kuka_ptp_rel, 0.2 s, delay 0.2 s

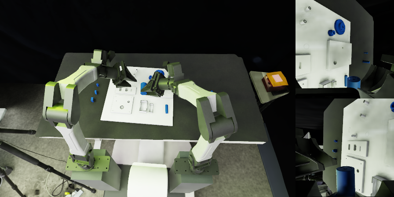R joints 18 95 56 -3 -42 46, 325 -3 126, 33 80 -50, 2 -54 -84, 29. L joints -7 102 72 -24 46 -33, 371 64 137, 31 -76 -56, 1 -59 81, 52. Camera -172 -42 878, 52 3 -85, 3 -100 -1

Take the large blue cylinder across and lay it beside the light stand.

R: PTP_REL {A1 -0.02, A2 0.12, A3 0.21, A4 -0.07, A5 -0.02, A6 -0.04}
R: GRIP(0.0)
L: PTP_REL {A1 -0.76, A2 0.01, A3 -0.85, A4 2.15, A5 -0.23, A6 -1.55}
L: GRIP(51.9)
